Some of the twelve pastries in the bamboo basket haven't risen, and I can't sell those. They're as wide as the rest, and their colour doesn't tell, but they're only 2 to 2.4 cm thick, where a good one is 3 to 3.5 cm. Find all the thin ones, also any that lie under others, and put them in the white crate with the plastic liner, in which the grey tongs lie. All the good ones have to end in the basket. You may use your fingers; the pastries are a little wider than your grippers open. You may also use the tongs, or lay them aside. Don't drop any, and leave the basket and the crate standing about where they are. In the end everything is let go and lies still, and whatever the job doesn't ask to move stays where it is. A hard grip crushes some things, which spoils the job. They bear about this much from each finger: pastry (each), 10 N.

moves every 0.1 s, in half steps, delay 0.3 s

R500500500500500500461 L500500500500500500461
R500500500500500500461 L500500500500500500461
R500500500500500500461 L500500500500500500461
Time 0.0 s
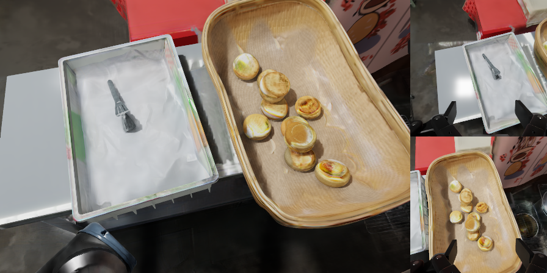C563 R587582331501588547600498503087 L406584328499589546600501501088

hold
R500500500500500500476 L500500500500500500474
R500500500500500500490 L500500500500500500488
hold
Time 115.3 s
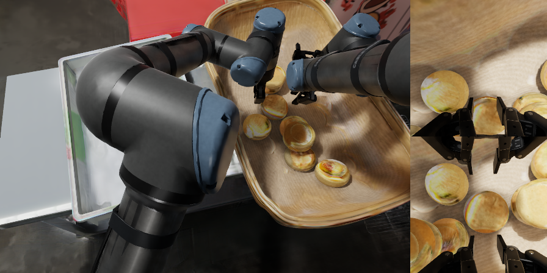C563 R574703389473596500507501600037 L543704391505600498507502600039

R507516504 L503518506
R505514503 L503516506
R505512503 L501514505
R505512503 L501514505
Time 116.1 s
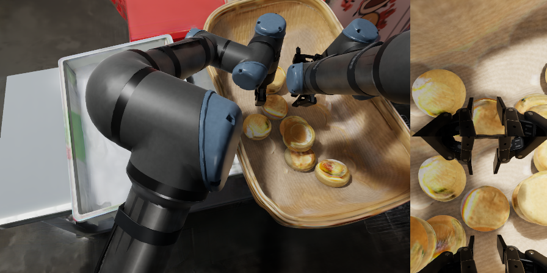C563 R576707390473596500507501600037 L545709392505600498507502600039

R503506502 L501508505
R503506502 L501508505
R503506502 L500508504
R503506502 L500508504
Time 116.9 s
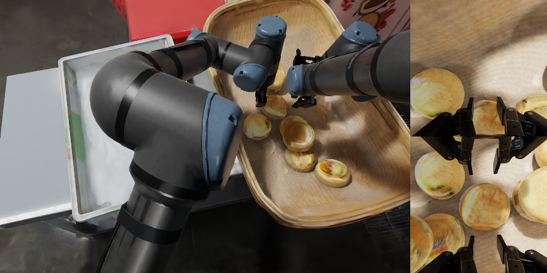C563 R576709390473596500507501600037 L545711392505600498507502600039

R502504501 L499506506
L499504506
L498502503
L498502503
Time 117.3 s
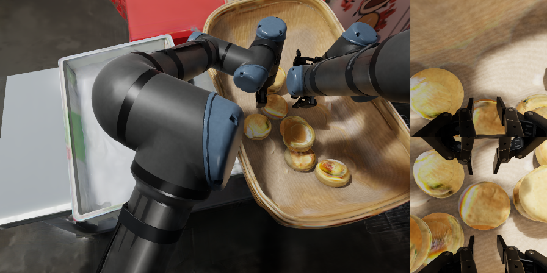C563 R577710391473596500507501600037 L546712392505600498507502600039

L498500503
L498500503
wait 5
R500508500 L498508499
R497514501 L498516499
R497520501 L500520500
R497524498 L500524500
R496524500 L501524498
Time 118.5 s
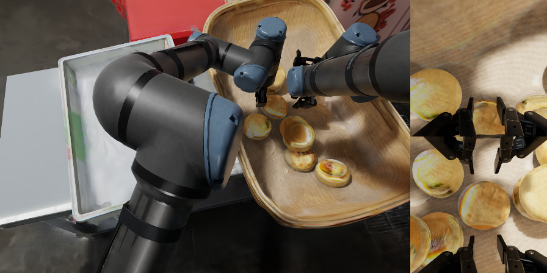C563 R577711391473596501507501600037 L546712393505600498506501600039

R496520500 L501520498
R497520498 L501518498
R498518499 L501516498
R498518499 L501516498
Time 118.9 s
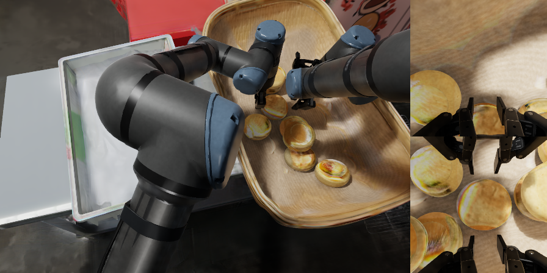C563 R577713391473596501507501600037 L546715393505600498506501600039

R498518499 L501516498
R498516499 L501514498
R498516499 L501514498
R497514501 L501512498
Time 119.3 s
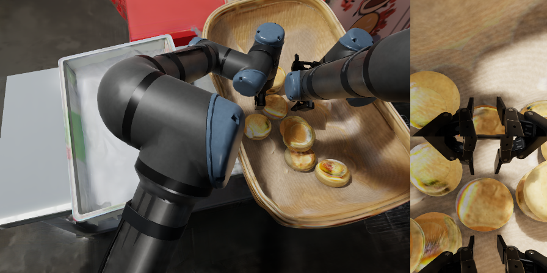C563 R577715391473596501507501600037 L546717393505600498506501600039

R497512501 L500510500
R497510501 L500510500
R497510501 L502510501
R499510502 L502508501
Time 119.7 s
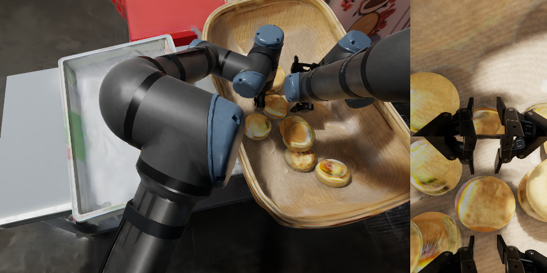C563 R577717390473596501507501600037 L545718393505600498506501600039

R500510500 L502508501
R500510500 L501508498
R500510500 L501508498
R498510499 L501508498
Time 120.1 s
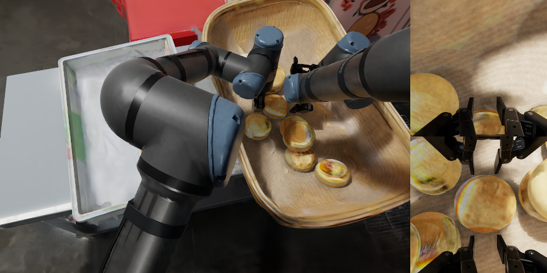C563 R577718390473596501507501600037 L545719393505600498506501600039

R500510500 L501510498
R499510502 L501510498
R499508502 L501510498
R499506502 L501506498
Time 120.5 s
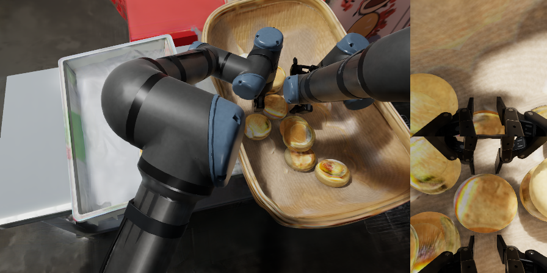C563 R577719390473596501507501600037 L546720393505600498506501600039

R498504499
R498504499
hold
hold
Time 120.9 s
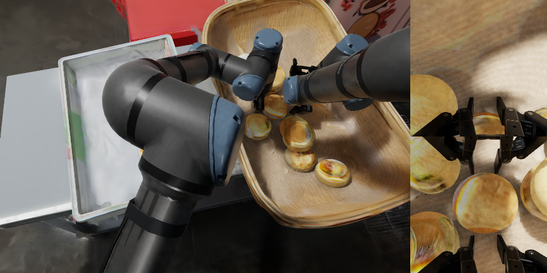C563 R576720391473596501507501600037 L545721393505600498506501600039

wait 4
R498500499 L503502499
R497500501 L505502499
R495498501 L505500499
R495498501 L507500500
R493498500 L507500500
R493498500 L507500500
R493498500 L507502500
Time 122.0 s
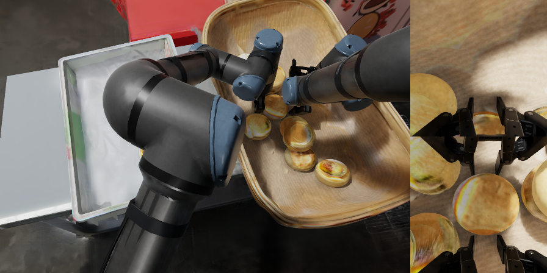C563 R576720390473596501507501600037 L546721393505600499506501600039

R495498501 L505502499
R496498502
hold
hold
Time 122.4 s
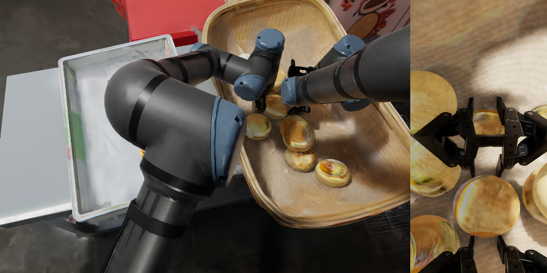C563 R575720390473596500507501600037 L547721393505600499506501600039

hold
hold
L503500499
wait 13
R499494502 L503496499
R499490502 L503492499
R499478502 L503480499
R499468502 L503470499
R497460501 L503458499
R499454502 L504448500
R498450499 L504444500
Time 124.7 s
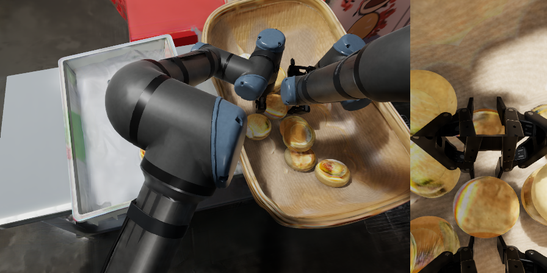C563 R575719390473596501507501600038 L547721393505600498506501600039

R498450499 L504444500
R498450499 L504444500
R500462500 L504456500
R499474502 L503468499
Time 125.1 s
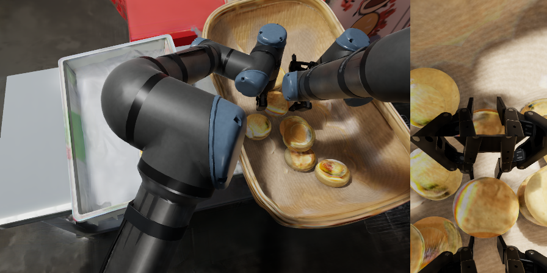C563 R575714391473596501507501600038 L547717393505600498506502600039

R499486502 L503478499
R499492502 L503484499
R499496502 L504488500
R499496502 L504490500
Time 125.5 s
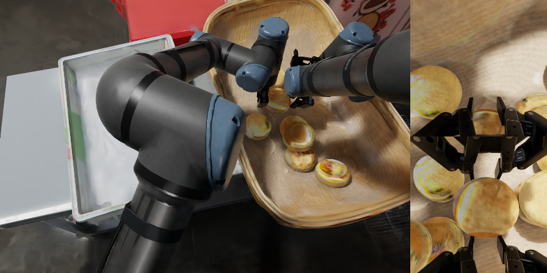C563 R575710391473596501507501600038 L547712393505600498506502600039

R499496502 L504492500
R499496502 L503492502
R499496502 L503492502
L503492502
L503492502
L503492502
L503492502
L503492502
L503492502
R494488503 L499480502
R487476502 L492470502
R482466503 L486460504
R476460505 L483454506
R476456505 L481450505
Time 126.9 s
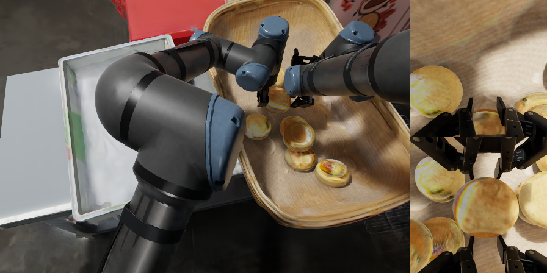C563 R575709390473596500507501600038 L547711392505600498506502600039

R475456504 L480450507
R474454505 L478448506
R478462506 L483454506
R476462505 L481456505
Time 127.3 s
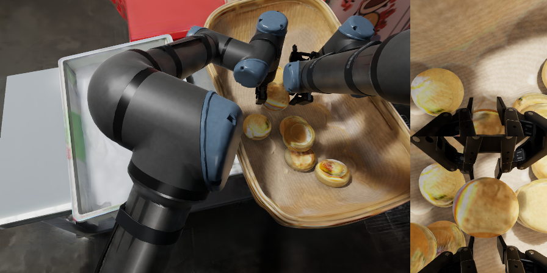C563 R572705391473596500507501600038 L545707393505600498506502600039

R476462505 L481454505
R475460504 L478454506501502498500
R474458505502502501500 L478452506
R472456504 L477450507
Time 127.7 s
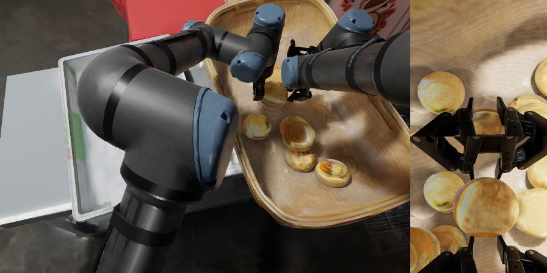C563 R570700391473596500507501600038 L542702393505600498506502600039

R472456504 L477450507
R472456504 L475450506501502498500
R476464505 L481456505
R475462504 L480456507
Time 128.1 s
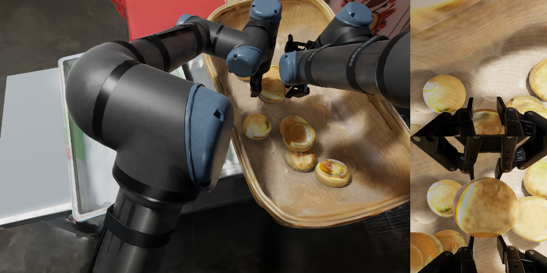C563 R567695392473596501507501600038 L539698394505600498507502600039

R475462504500502500500 L480456507501502498500
R474460505 L478454506
R472458504 L477452507501504498500
R472458504 L475452506
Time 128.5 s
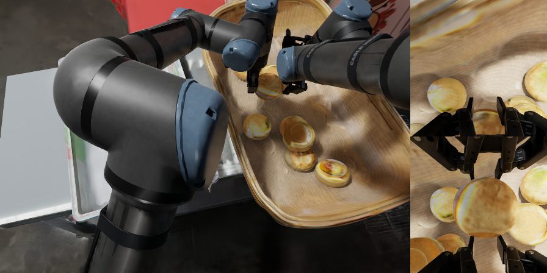C563 R564691392473596501508501600038 L536693394505600498507502600039

R472456504500502500500 L475450506
R472456504 L475450506
R475462504 L480456507
R475464504500502500500 L478458506502502501500
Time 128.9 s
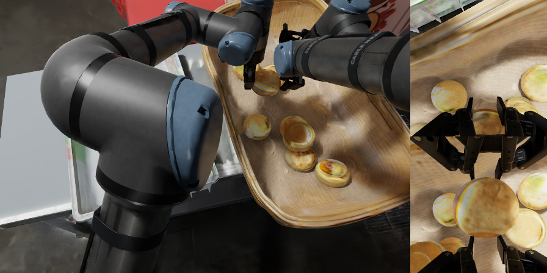C563 R561686392473596501509501600038 L533688395505600498509502600039

R475464504 L478458506
R472462504500504500500 L477456507502504501500
R472458504 L475452506
R469456505 L475452506
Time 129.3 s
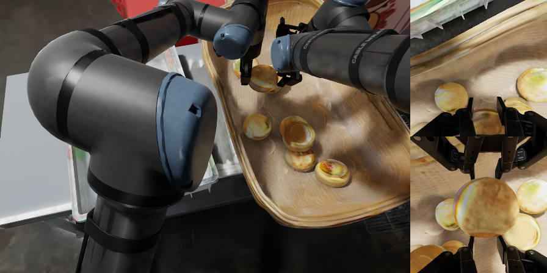C563 R558682393473596502509501600038 L530684396505600498509502600039

R469456505 L473450507
R469456505502504501500 L473452507501504498500
R475464504 L478458506
R472466504 L475460506
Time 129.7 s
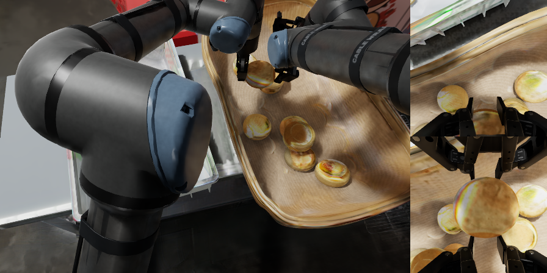C563 R555677393473596502511501599038 L527679396504600498511501599039

R469468505500504500500 L473462507501504498500
R465468505 L470462508
R462468505500504500500 L467462508501506498500
R460466504500506500500 L465462507
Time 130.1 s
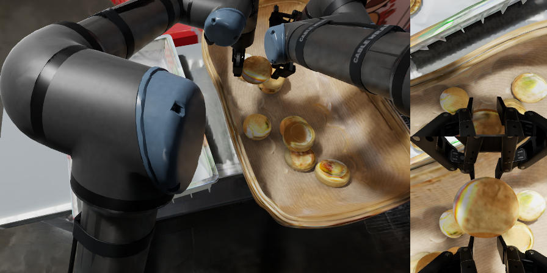C563 R552673393473596503512501599038 L524675397504600498512501599039

R460466504 L464462509501506498500
R467472504 L473470507
R465478505502504501500 L470474508501506498500
R462484505502506501500 L467480508500506500500
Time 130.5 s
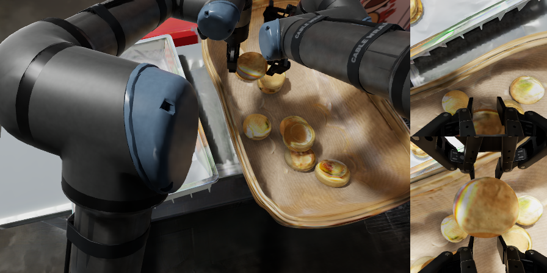C563 R547669394473596503514501599038 L520671398504600498514501599039

R457486505502506501500 L462482510500506500500
R453488505502508501500 L459484511500508500500
R450488505500508500500 L456484511501508498500
R449490507500508500500 L454486510501508498500
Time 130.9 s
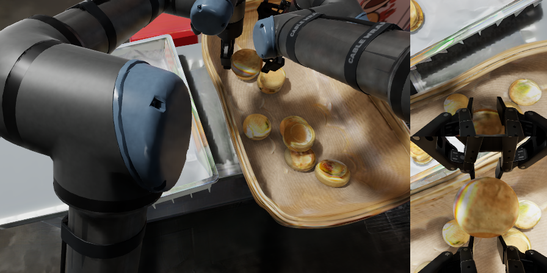C563 R543667394473596504516501599038 L516669399505600498516501599039

R452490506500506500500 L459486511501508498500
R452492506500506500500 L459488511501508498500
R453496505500506500500 L459490511501508498500
R452498506502508501500 L456492511501508498500
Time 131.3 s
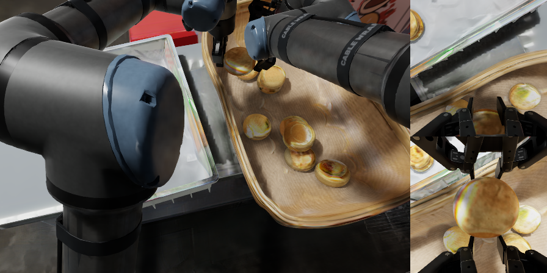C563 R538666395473596505519501598038 L511668400504600498519501598039

R450498505502508501500 L456492511501508498500
R449500507502508501500 L455492513501508498500
R449500507500508500500 L455492513501508498500
R448500506500510500500 L453494512500510500500
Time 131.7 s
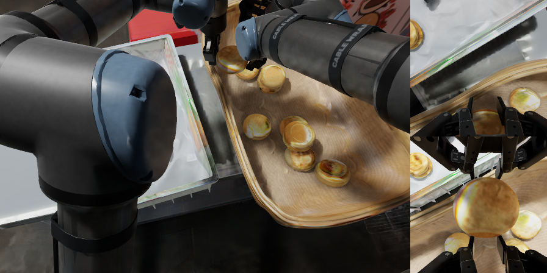C563 R532665395474596505522501598038 L505667401505600498522501598039

R457500505500508500500 L462494510500508500500
R457500505500508500500 L462494510500508500500
R456500504500508500500 L462492510500508500500
R453500505500508500500 L459492511501508498500
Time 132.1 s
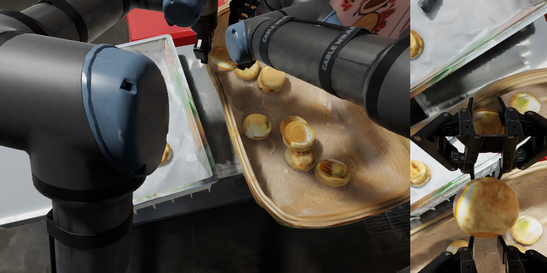C563 R526665396474596506526500597038 L500667403505600498526501597039

R450500505502508501500 L456492511501508498500
R450500505502508501500 L456494511503510499500
R449500507502510501500 L456494511503510499500
R448500506500510500500 L455494513503510499500
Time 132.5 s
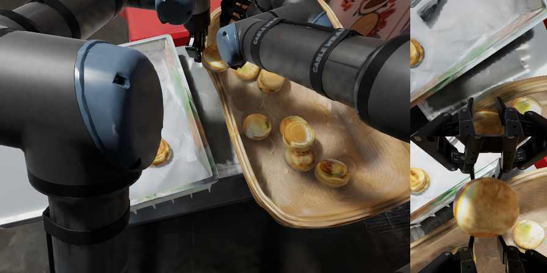C563 R521665396474596507529501596038 L495667404504600497529502596039

R457500505500508500500 L462494510501508498500
R456500507500508500500 L462494510500508500500
R455500506500508500500 L462494510500508500500
R453500505500508500500 L459494511500508500500
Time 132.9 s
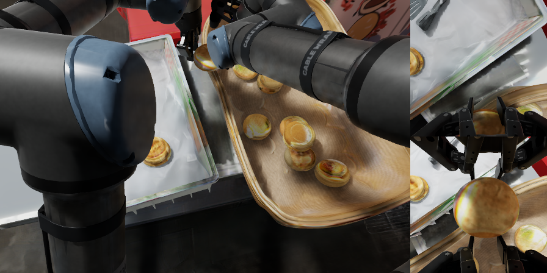C563 R516665396474596508532500595038 L490667405505600497532501595039

R450500505502508501500 L457494509500508500500
R450500505502508501500 L456494511501510498500
R449502507502508501500 L456494511501510498500
R448502506500508500500 L456494511501510498500
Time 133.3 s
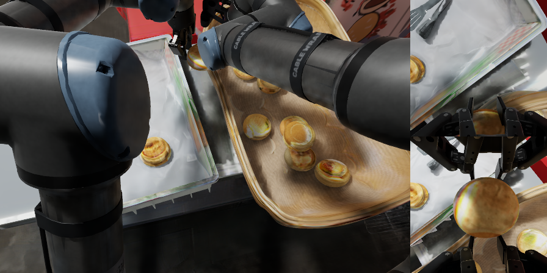C563 R510665397475596509536501593038 L485668407504600497536501593039

R456502507500508500500 L463494511501508498500
R457504505500508500500 L464498509501508498500
R457508505500508500500 L464500509500508500500
R455510506500508500500 L462504510500508500500
